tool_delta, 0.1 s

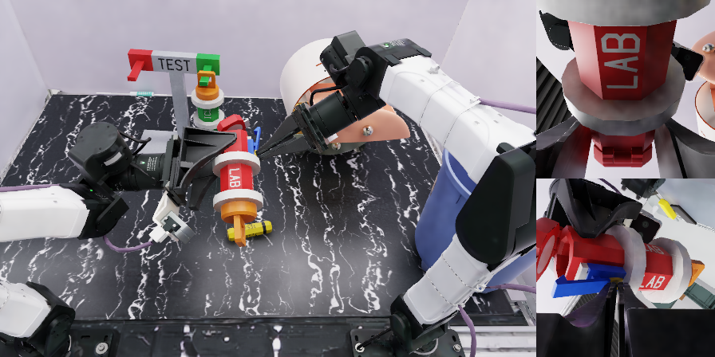R 21 413 452, -81 57 -17, 54 57 -62, 0. L -35 415 453, 99 -13 -6, 15 93 33, 46. Camera 708, 4 72 69, 100 -6 0

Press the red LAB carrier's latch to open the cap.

R502494508500500500500 L500501499500500500454
